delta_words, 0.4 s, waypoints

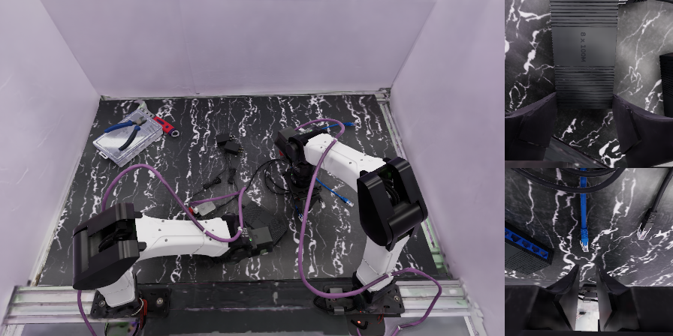R 147 783 362, 6 100 -7, 96 -3 27, 20. L -96 815 255, -35 81 47, 81 1 58, 65. Camera 843, 0 84 53, 100 0 0

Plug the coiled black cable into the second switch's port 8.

R left 12 down 6 away 16 tipaway 3 tipleft 3 open 1 L tipaway 0 close 25
